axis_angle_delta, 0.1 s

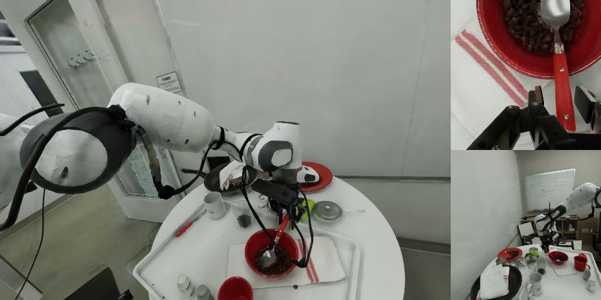R 675 -157 85, -22 1 -98, 8 100 -1, 37. Camera 295 -426 597, 57 72 -39, 69 -68 -24

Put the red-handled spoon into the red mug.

position: -0.3 0.3 0.3; rotation: 0.80 -0.59 0.00 0.5; gripper: 0.0
